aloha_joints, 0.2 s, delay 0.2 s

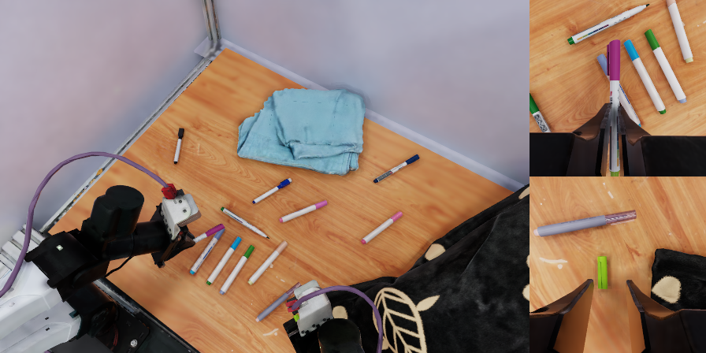R joints 48 80 33 1 -5 -11, 211 -52 50, 38 58 -72, 87 -50 5, 32. L joints -5 42 20 -21 20 12, 216 233 83, 64 -41 -65, -47 -88 9, 9. Camera 148 2 772, 36 24 -90, 54 -84 -1
[-0.083, 0.738, 0.356, -0.371, 0.348, 0.215, 0.11, 0.841, 1.401, 0.582, 0.011, -0.093, -0.194, 0.37]

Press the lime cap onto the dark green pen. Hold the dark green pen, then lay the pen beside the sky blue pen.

[-0.123, 0.663, 0.178, -0.192, -0.113, -0.073, 0.00, 0.833, 1.416, 0.577, 0.027, -0.145, -0.164, 0.36]
